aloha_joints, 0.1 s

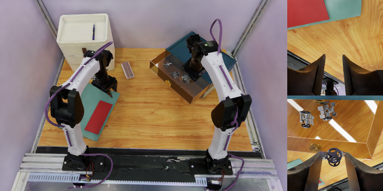R joints 15 110 116 -79 9 63, 387 -193 206, 31 -8 -95, -72 -67 -18, 45. L joints -14 110 98 -78 0 -73, 335 188 129, 0 0 -100, 86 -51 0, 32. Camera -164 1 957, 51 2 -86, 3 -100 -1
[-0.240, 1.921, 1.713, -1.356, 0.002, -1.282, 0.37, 0.270, 1.918, 2.018, -1.387, 0.156, 1.098, 0.53]

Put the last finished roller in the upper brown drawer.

[-0.240, 1.921, 1.713, -1.356, 0.002, -1.282, 0.36, 0.253, 1.888, 1.803, -1.198, 0.154, 1.077, 0.47]
